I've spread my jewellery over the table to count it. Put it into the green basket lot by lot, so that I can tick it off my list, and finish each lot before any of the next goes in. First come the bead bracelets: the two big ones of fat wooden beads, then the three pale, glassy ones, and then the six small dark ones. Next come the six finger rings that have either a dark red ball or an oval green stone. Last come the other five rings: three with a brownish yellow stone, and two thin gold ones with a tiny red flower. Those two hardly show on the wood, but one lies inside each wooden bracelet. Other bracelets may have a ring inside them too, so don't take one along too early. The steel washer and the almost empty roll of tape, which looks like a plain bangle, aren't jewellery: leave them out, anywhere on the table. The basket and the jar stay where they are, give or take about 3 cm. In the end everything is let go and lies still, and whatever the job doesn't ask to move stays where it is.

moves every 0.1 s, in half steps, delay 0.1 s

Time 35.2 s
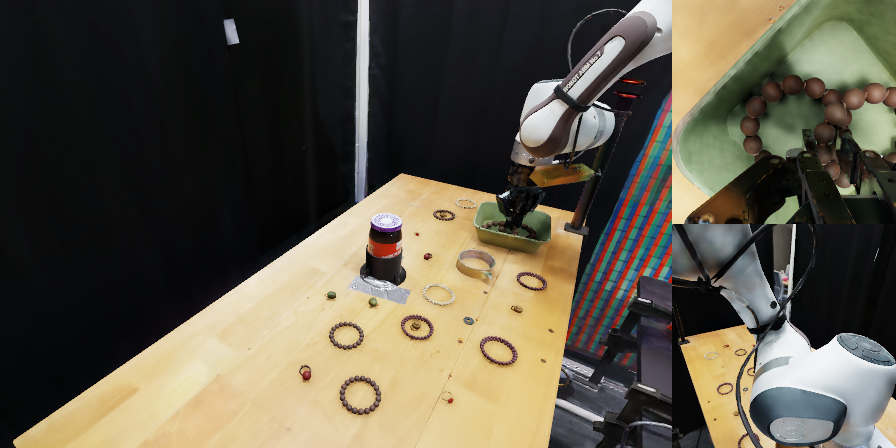C530 R615613442500600500404500471023e647465364

R503438499
R501412503
R493420527496500499540
R487438553497500497540
R480462573495500496540
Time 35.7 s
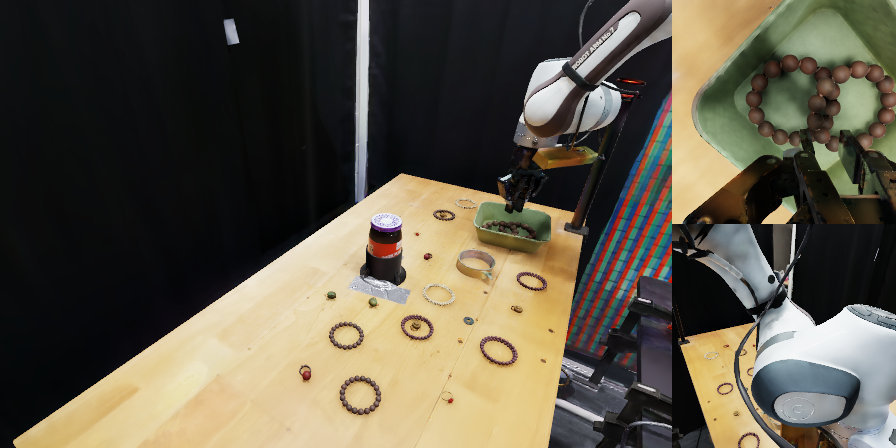C530 R613600446498600502404498472036e648462361

R484488562495500496540
R483510570494498494534
R480526580494498494524
R477532591494498494515
R480532580493500496505
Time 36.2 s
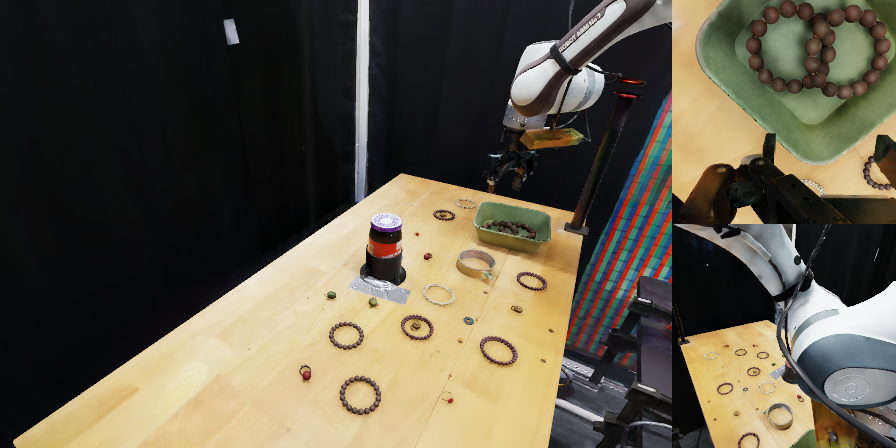C530 R609597458498600502404498472080e647465365

R481536584495500496500
R478538587495500496500
R473538594495500496500
R476536579493500496500
R476548579493498496500
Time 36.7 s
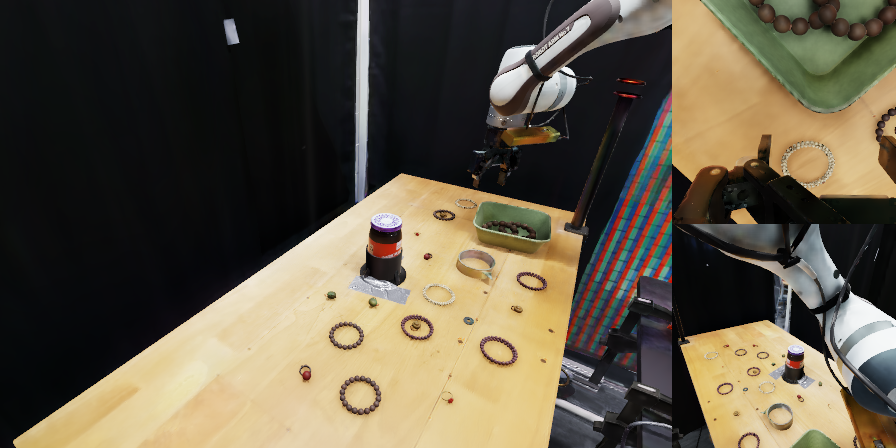C530 R606599473498600502404499472080e644475374

R476558580493498496500
R475566584495500496500
R481556563494500498500
R486564548494500498500
R489566534494500498500
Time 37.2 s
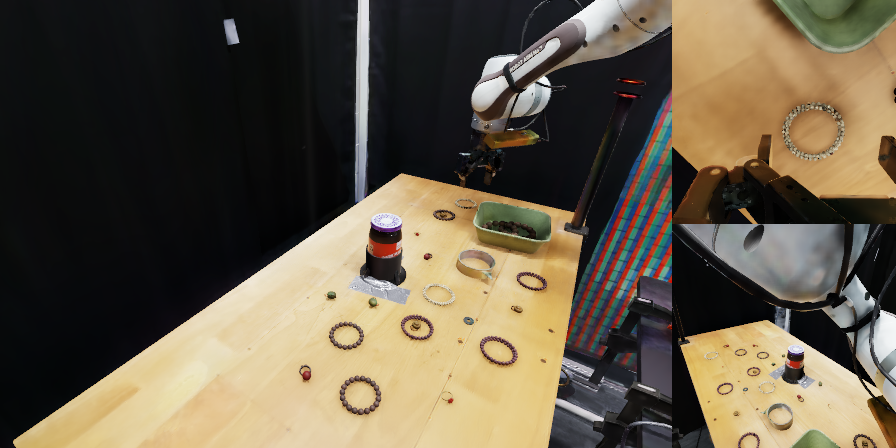C530 R603606484499600502404500472080e641487382

R489566526494500498500
R490554518494500498500
R492550510494500498500
R494546504494500500500
R496542501494500500500
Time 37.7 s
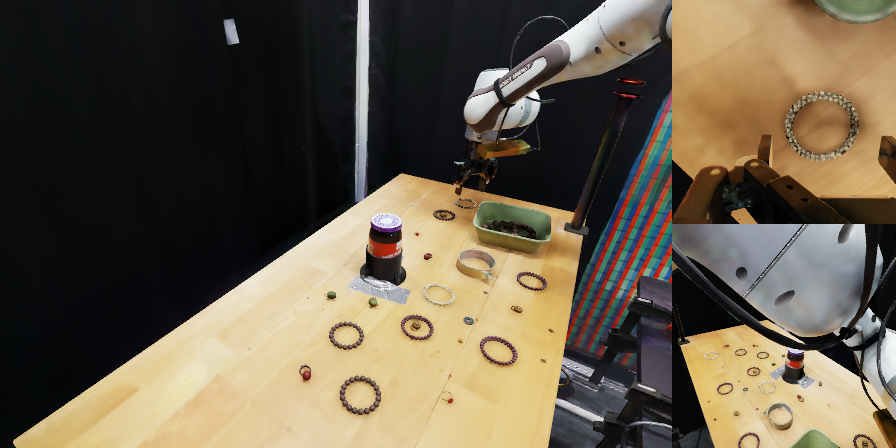C530 R602614488500600502404500471080e640495386

R496542501494500500500
R496536501
R494534500
R494536498
R494536498
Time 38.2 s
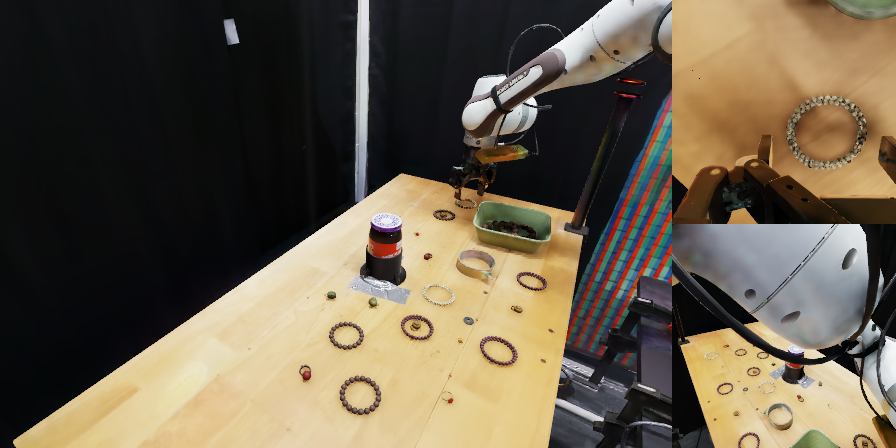C530 R602617488500600501404500471080e639498387

R494534498
R494530500
R494526500
R494522500
R494520500
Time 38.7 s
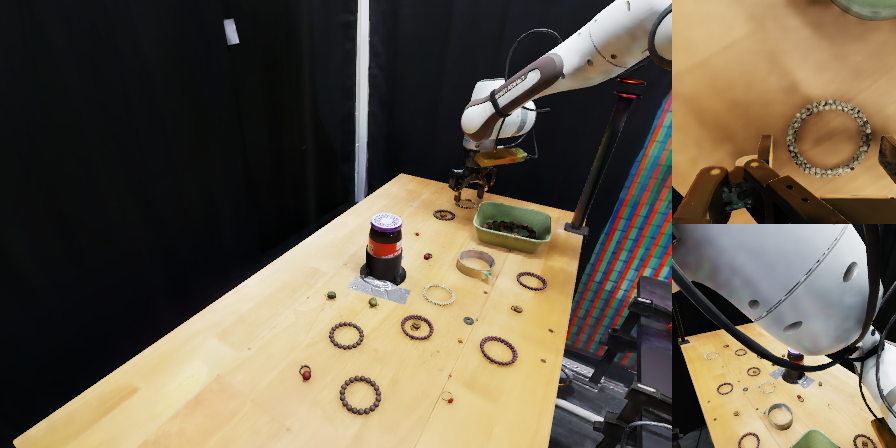C530 R602619488500600501404500471080e639499388

R494520500
R494520500
R496518499
R498514499
R498506499
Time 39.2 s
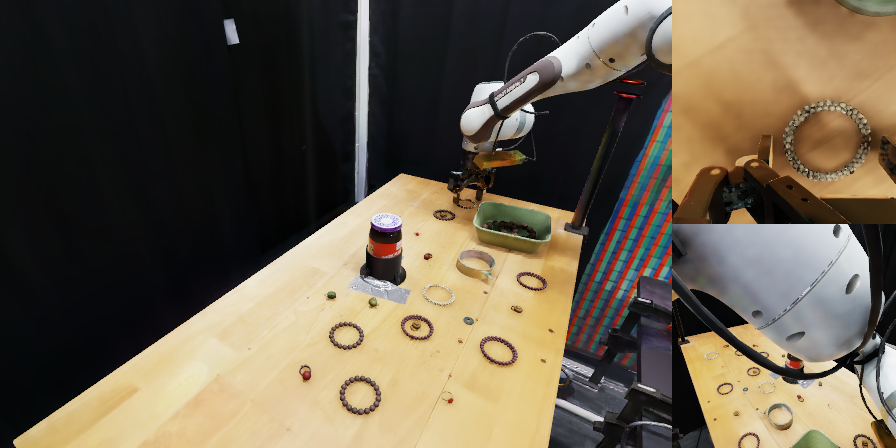C530 R601621488499600500404499471080e639501388

hold
R501496498
R501496496
R503498497
R503498497
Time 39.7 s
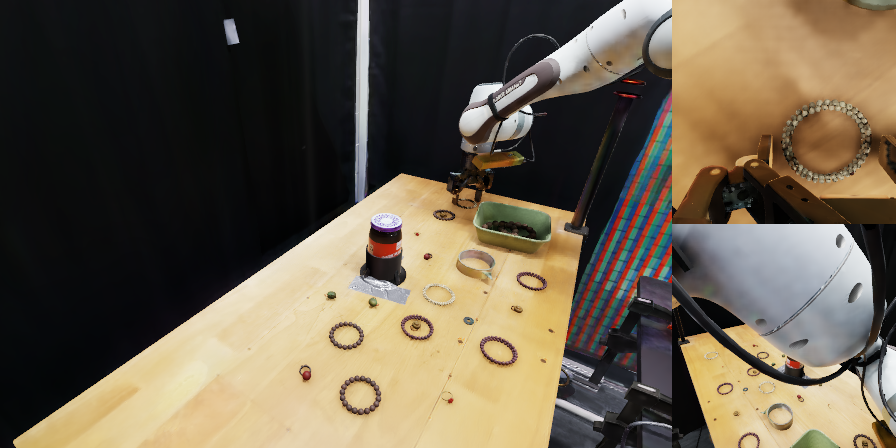C530 R601622488499600499404499471080e639502389

R503498497
R503498497
R503498497
R503498497
R503498497
R503498497501500498460
R503498497501500498460
R503498497501500498460
R503498497501500498460
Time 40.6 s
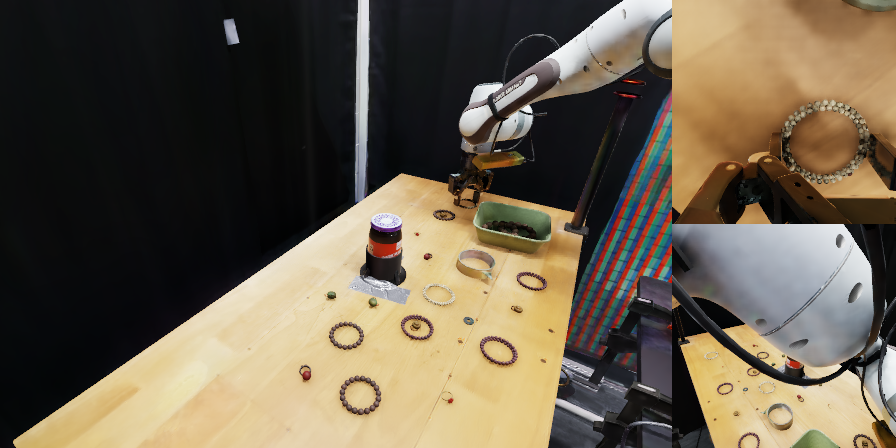C530 R601621488499600499404499471064e639502389

R501498496501502498460
R501498496501502498460
R501498498500502500460
hold
hold
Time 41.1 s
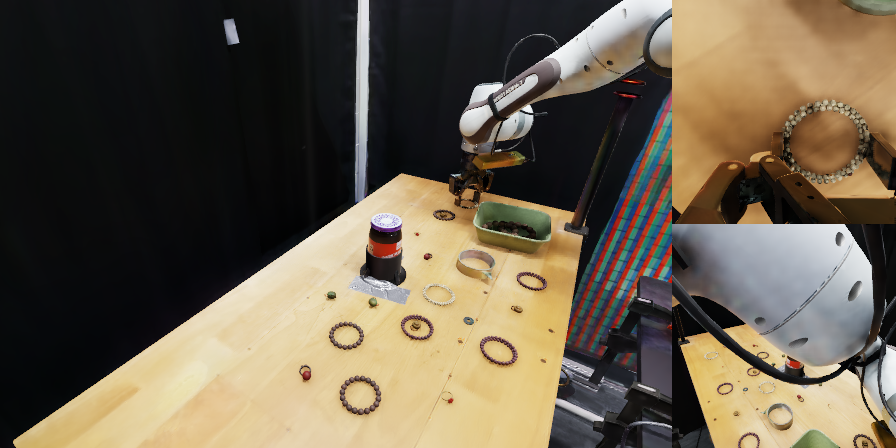C530 R601621488500600499404499471064e639501389

hold
hold
R499484502
R499468502
R501434492
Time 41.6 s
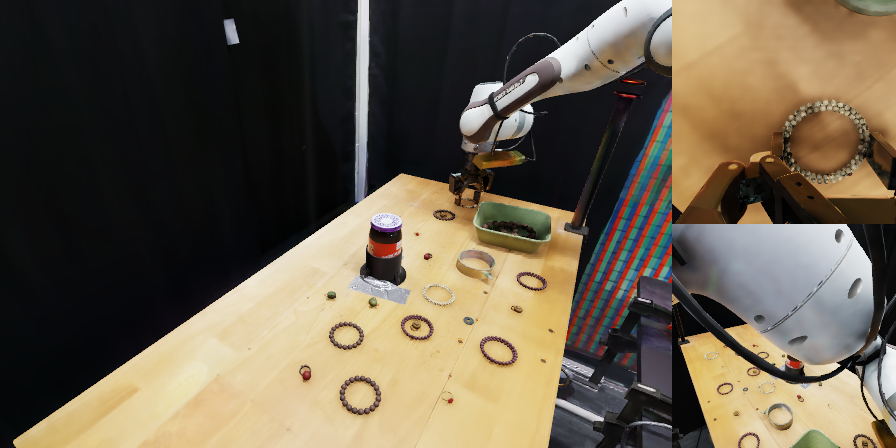C530 R601620488499600500404499472064e640499388

R504406482
R515390446
R524384413
R532410390
R535436381
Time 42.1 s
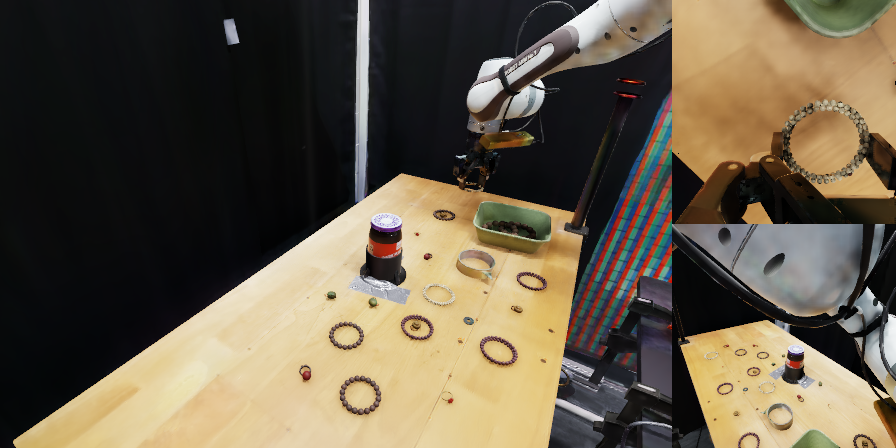C530 R602603481499600499404499472064e642486382

R534458383
R529478413
R527486418
R526488420
R528486414506500500490
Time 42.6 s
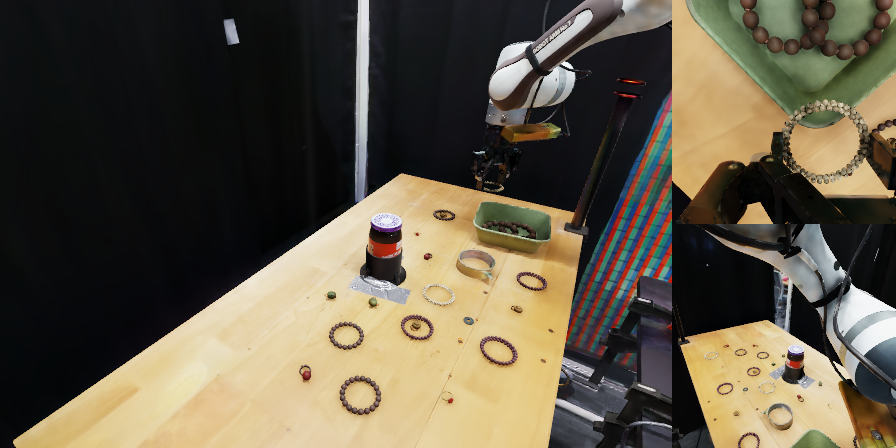C530 R607598463500600497404499472064e645470370

R522486432506500500490
R521486429506500500490
R522486427508500501490
R524490420508500501490
R519490437508500502490
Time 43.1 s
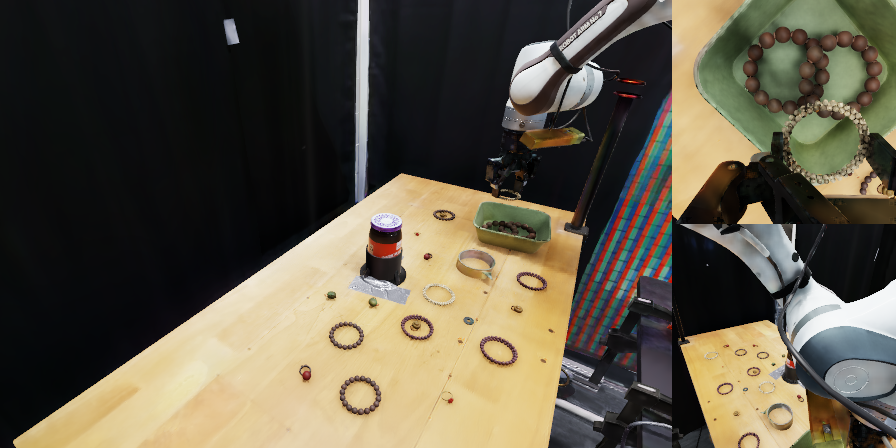C530 R611597447501600497404500472064e648462361

R518504439506500502490
R517516440508500502490
R518530439508500502490
R512542449508500502490
R507546466506500502490
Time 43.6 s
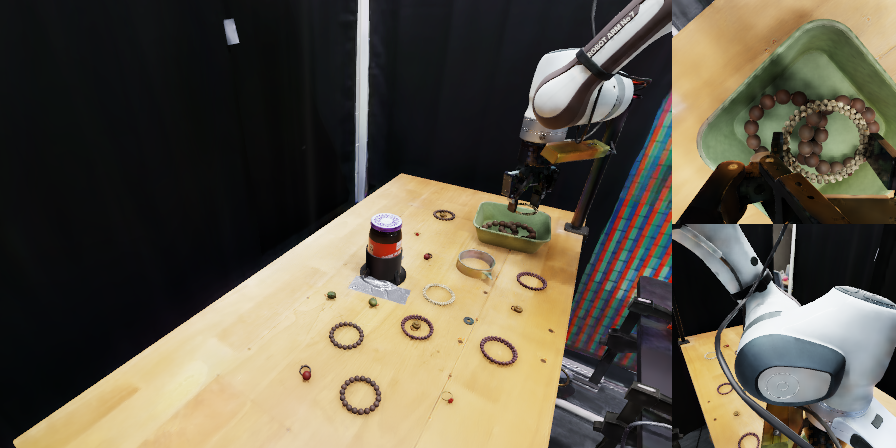C530 R616601433501600497404500472064e651458355

R501542485506500502490
R495528503506500502490
R491528514507500504490
R487528519507500504490
R487530521505502504490
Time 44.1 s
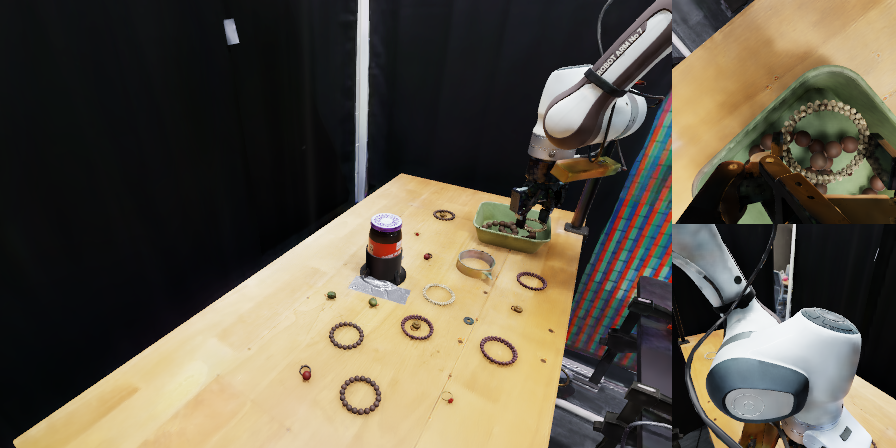C530 R618607428501600497404500471064e650458355

R487530521
R484526524505500504490
R484524524505500504490
R482524524505500504490
R482524524505502504490
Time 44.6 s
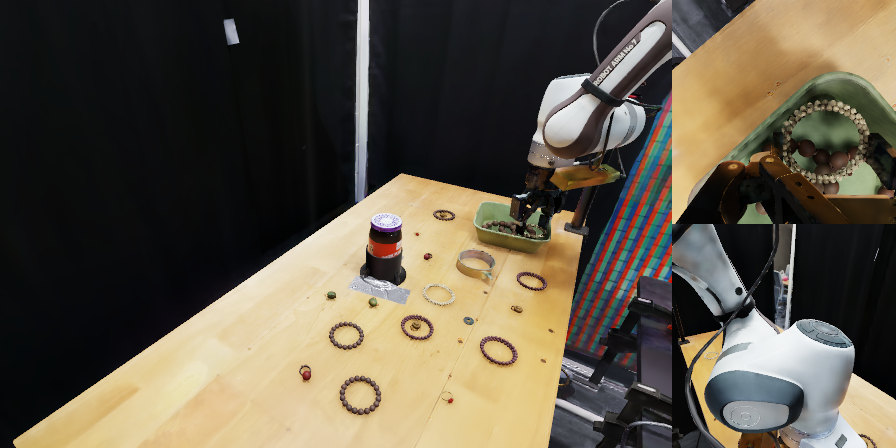C530 R619611427502600497404501471064e649459357

R482522524505502504490
R482518524505502504490
R481514525505502504490
R481510525505502504490
R481508525504502506490
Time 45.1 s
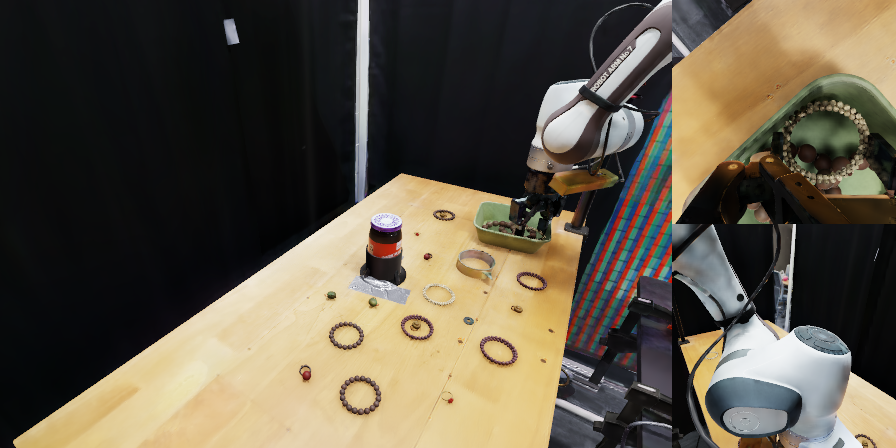C530 R619612427502600498404501471064e648460358

R481508525504500506490
R481508525504500506490
R486508523
R490506518
R496504513
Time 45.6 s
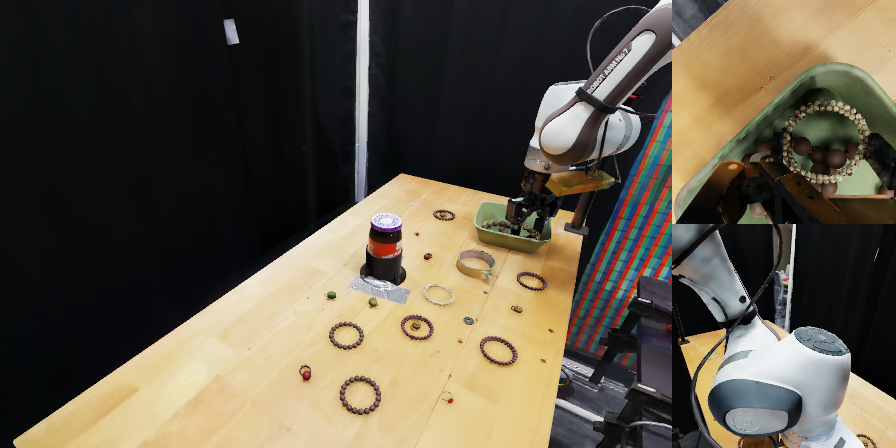C530 R616613429500600500404500472064e648461359

R499500508
R503498505
R504498501
R503498497
R501498496
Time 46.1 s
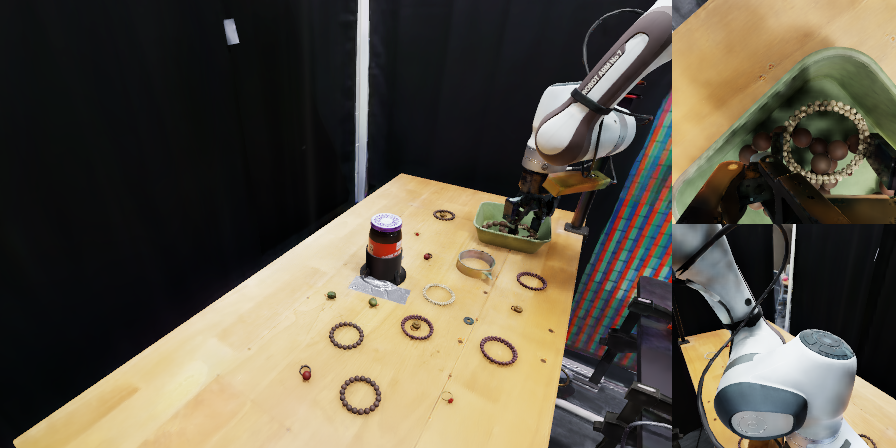C530 R616614431499600500404499471064e647462360

R501498496
R501498496
R501498496
R501498496
R501498496
R501498496
R501496496499502497514
R501496496499502497509
R502482494499502497509
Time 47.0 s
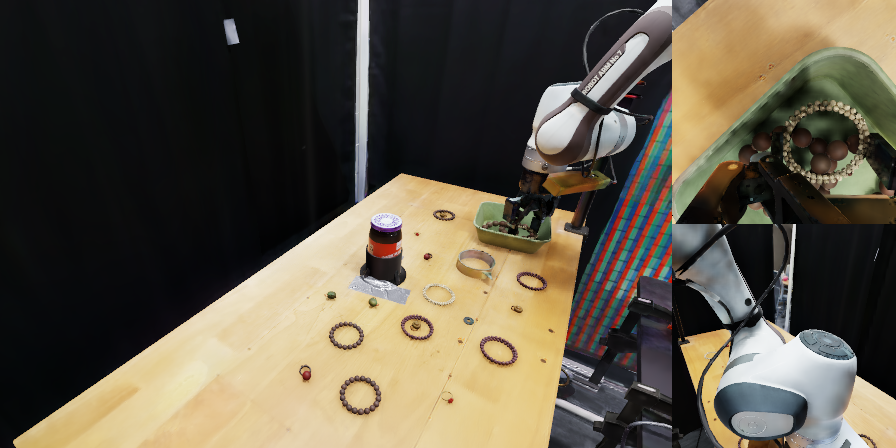C530 R616614431499600500404499471071e648461360

R502468492
R498438487
R496412480
R477410461499502497507
R461418445501500498507
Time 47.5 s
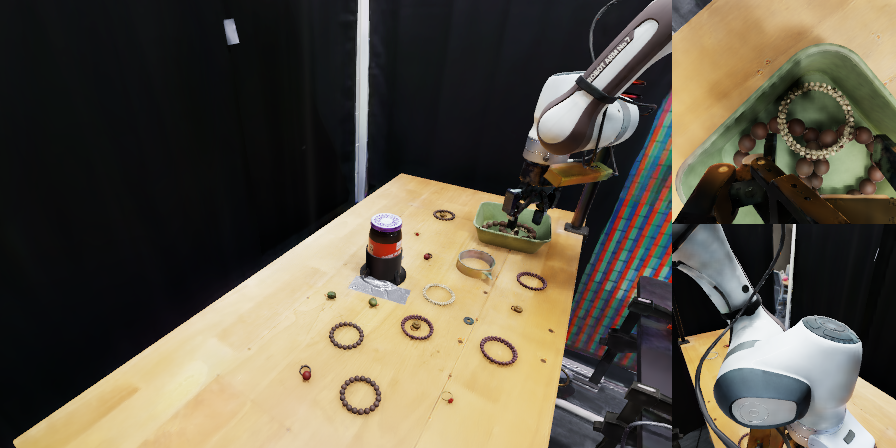C530 R613604430498600500404498471078e650458354

R450432435501500496505
R439460428
R435482428
R432496431
R455502452
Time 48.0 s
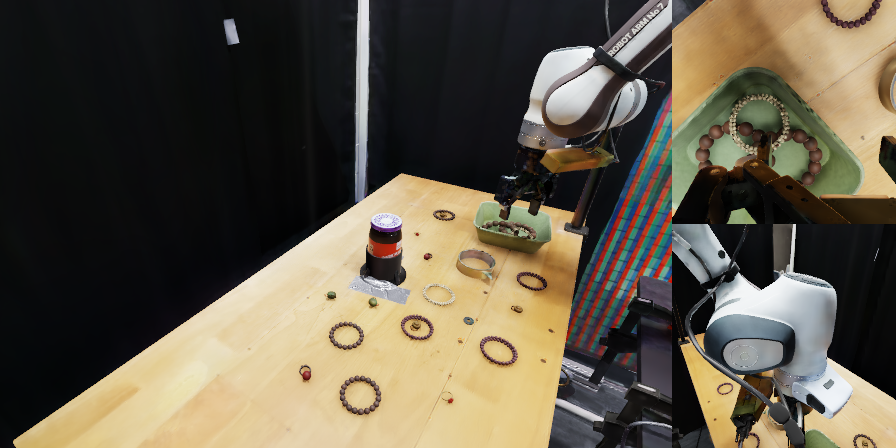C530 R602598419498600500405498470080e651454347

R454506455
R449512456
R436516450
R450516460
R443520460
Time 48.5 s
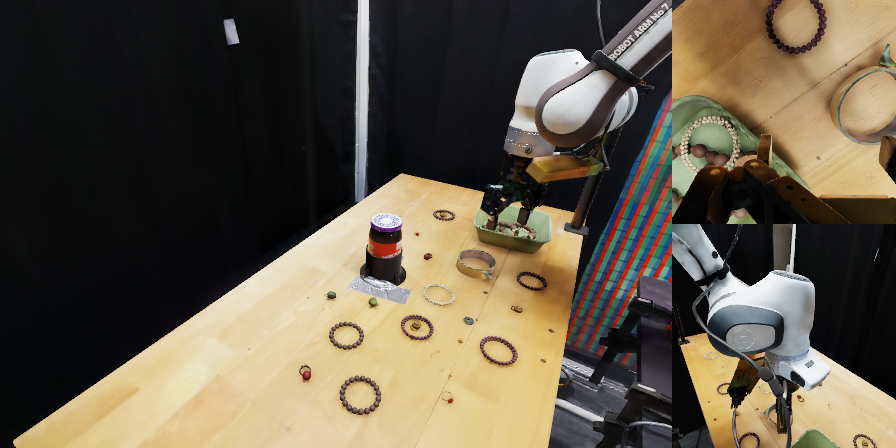C530 R591599409499600499405499470080e647454345

R438524463
R427526459
R439522474
R433524472
R429526473
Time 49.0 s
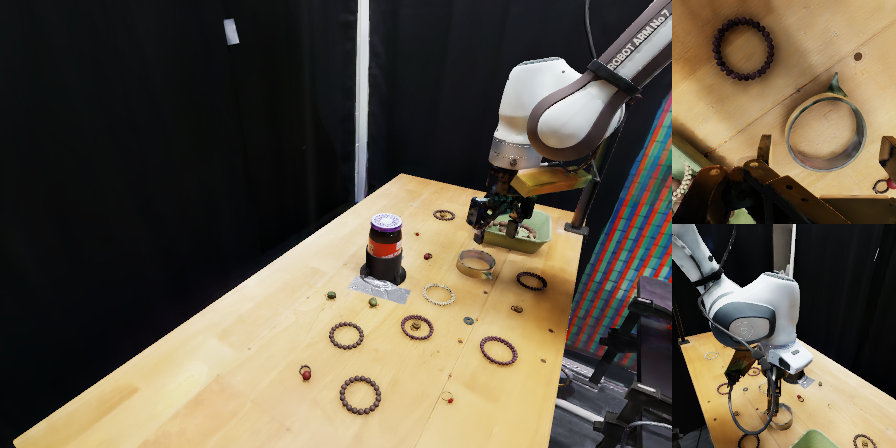C530 R582601401500600498405499470080e644455344

R419528465
R435524474
R431526473
R427528472
R417532464
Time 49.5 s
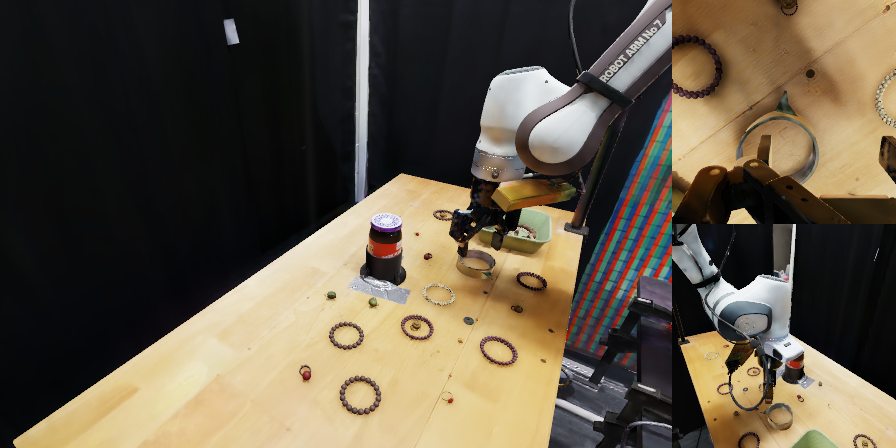C530 R571604393500600498405499470080e639458344

R433528474
R430534471
R429538473
R430540475
R434548476
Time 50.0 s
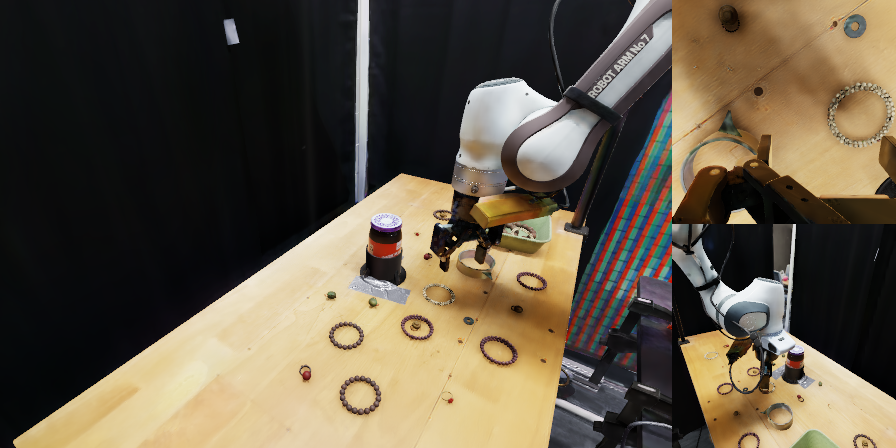C530 R560608386500600498405499470080e633461345

R445550482
R453550489
R465538497
R474536502
R481534506
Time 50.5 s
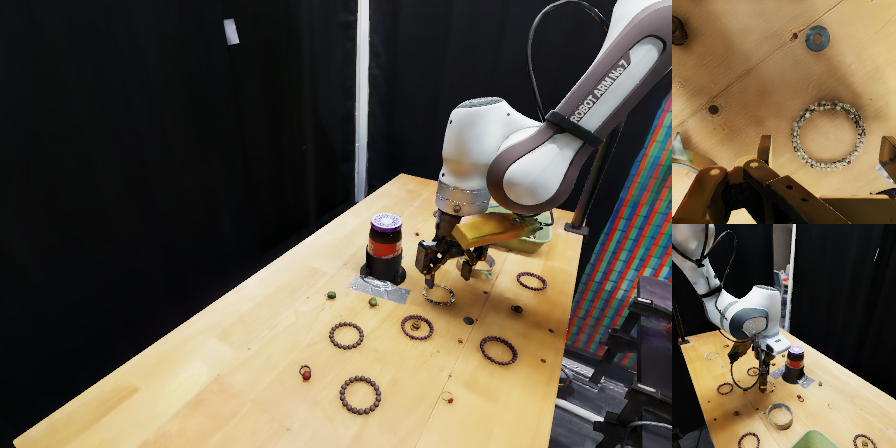C530 R554614382500600498404500470080e627465346

R485534508
R485534508
R485528506
R487526508
R487526506
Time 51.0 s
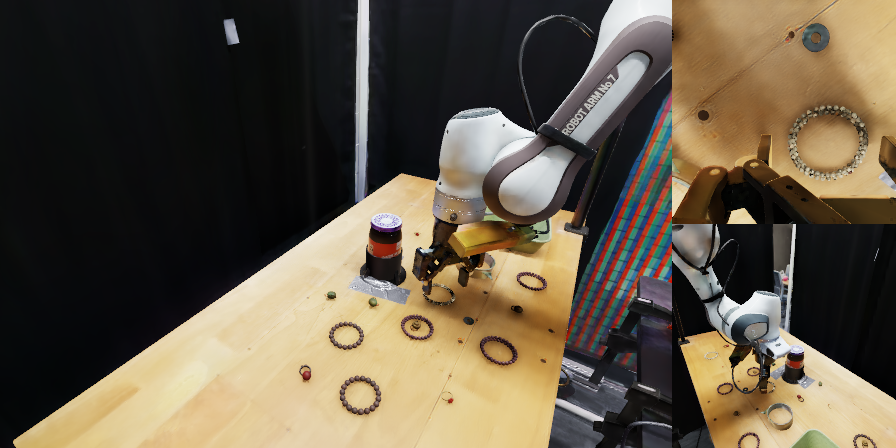C530 R554618382500600498404499470080e625467348

R487528506
R487526506
R487522508
R487516508
R489512509
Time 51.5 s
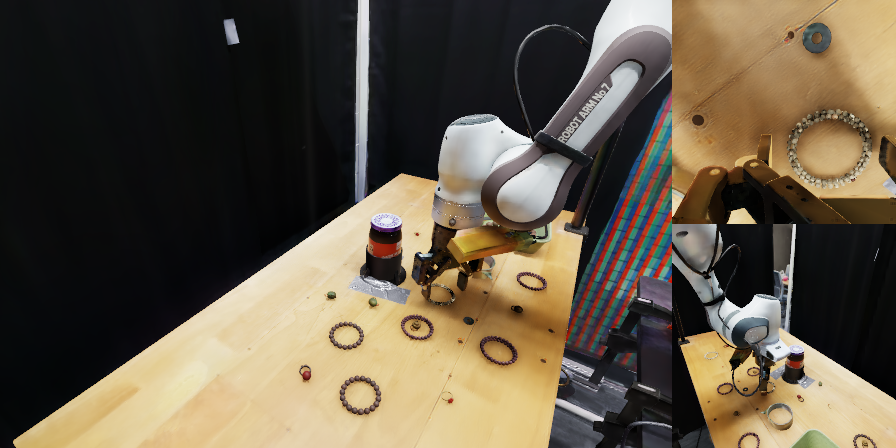C530 R553620382500600498404499471080e623469348

R489512509
R489512507
R492510506
R494508504
R497504503
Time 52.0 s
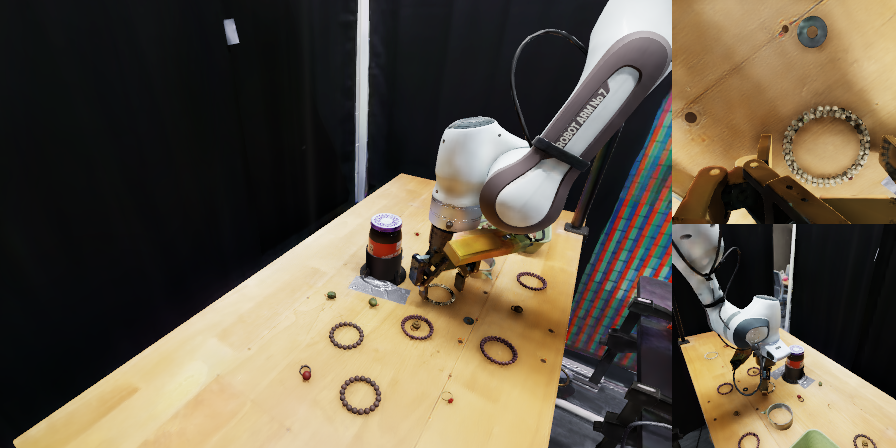C530 R552621382500600500404500471080e622470348

hold
hold
hold
hold
hold
R503498499498498499460
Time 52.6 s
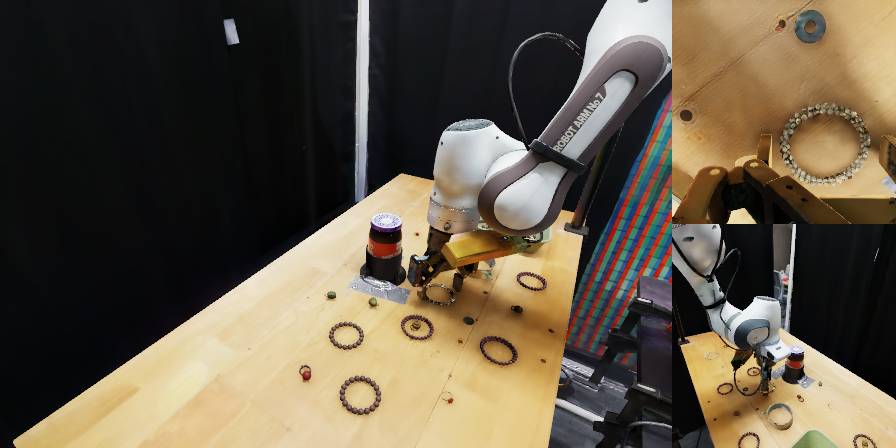C530 R552621383500600500404500471079e622470348

R503498499498498499460
R503498499498498499460
R503498499498498499460
R503500499498498499460
R503500499498498499460
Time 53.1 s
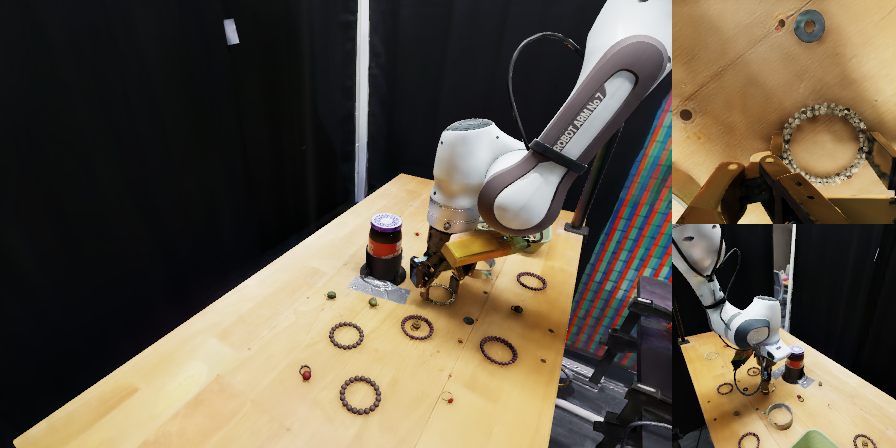C530 R552621383500600500404500471065e622470348

R503500499498498499460
hold
hold
hold
hold
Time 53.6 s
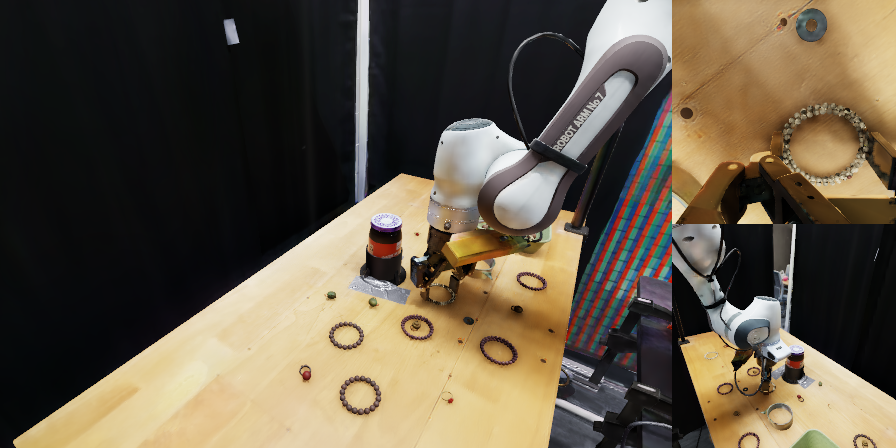C530 R552621383500600500404500470065e622470348

R501482496
R501466496
R510434509
R520406521
R537404542
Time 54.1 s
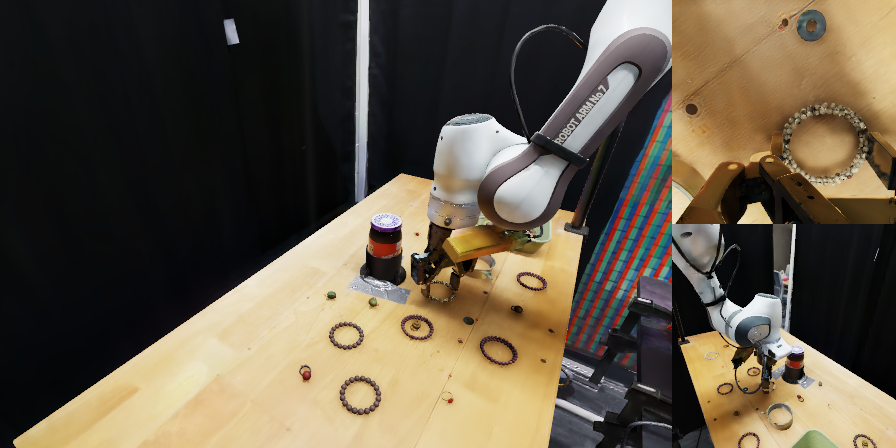C530 R552615385501600500405500470065e626467348

R554416553
R565434557
R557456540
R558470542
R559478545
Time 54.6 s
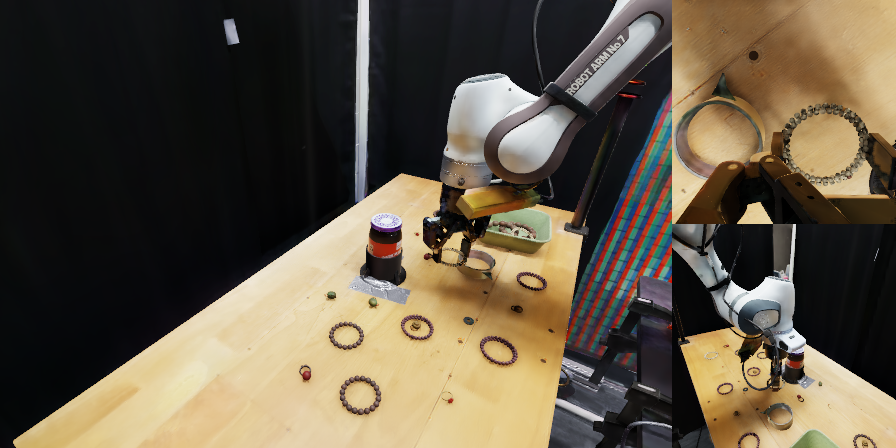C530 R560605396500600500405500470065e633462348

R564480557
R554484547
R557482552
R557482552
R562482560
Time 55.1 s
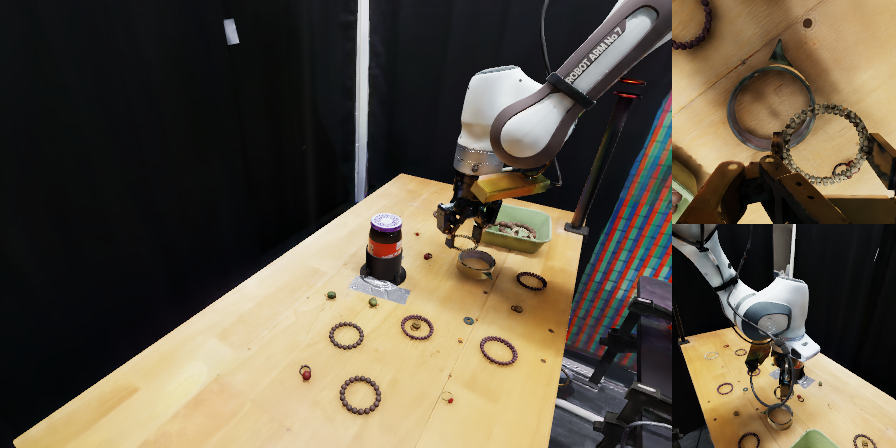C530 R571604408501600499405500470065e637461350

R552482548
R553482551
R553482555
R557482563
R548482553
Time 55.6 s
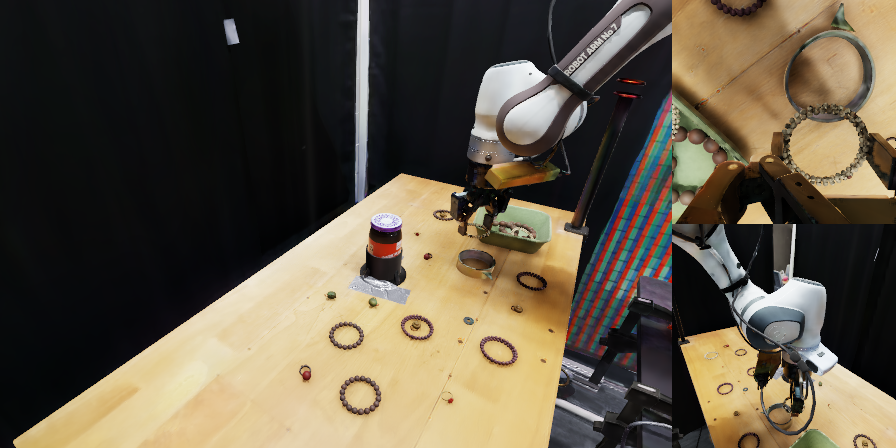C530 R581603418501600499405500470065e640460353

R547482557
R548482560
R551482569
R542486558
R543488562
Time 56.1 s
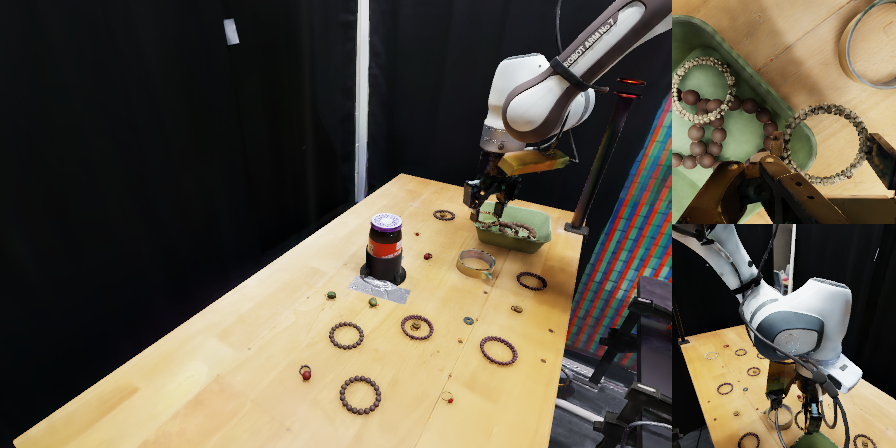C530 R592600431501600500405500470065e644461356

R544492565
R550496573
R540498564
R542508564
R543516567
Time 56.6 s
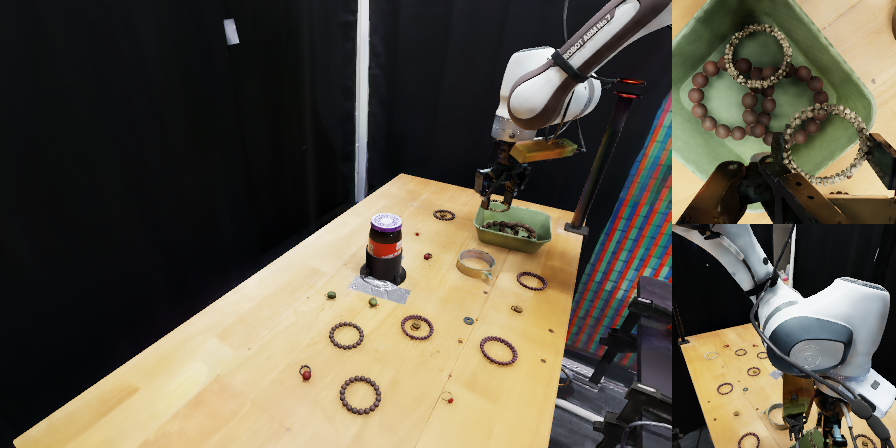C530 R601599440500600500405500470065e646462359

R546520572
R534518557
R527530547
R518538535
R513544530
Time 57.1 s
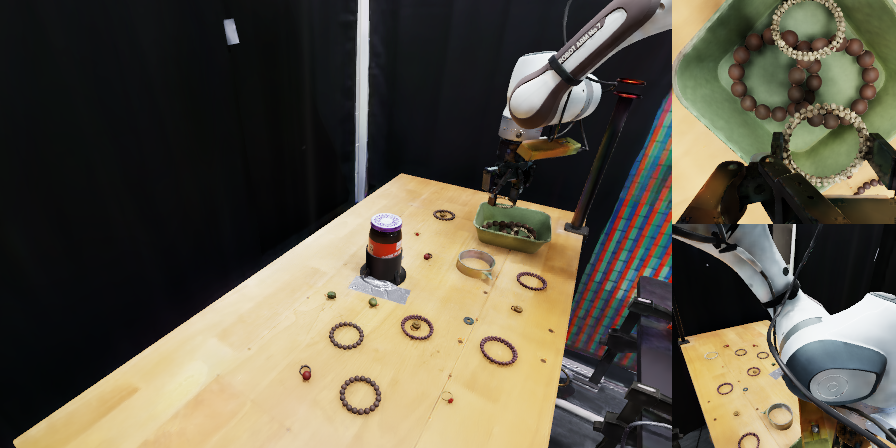C530 R609602449501600499405500470065e647465364

R508534526
R503534524
R498530520505502504490
R496528518505502504490
R496528518505502504490
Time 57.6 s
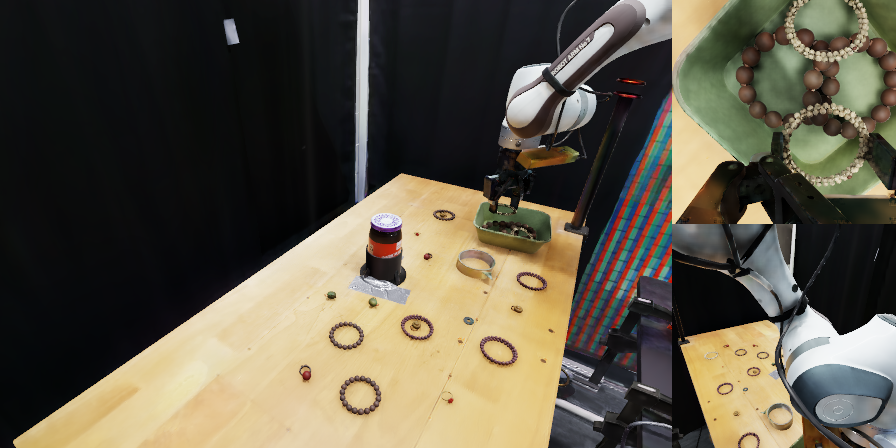C530 R610608450501600497405500470065e646468368

R496522518506502502490
R494520517506502502490
R494520517508502502490
R494522517508502502490
R494520517508502502490
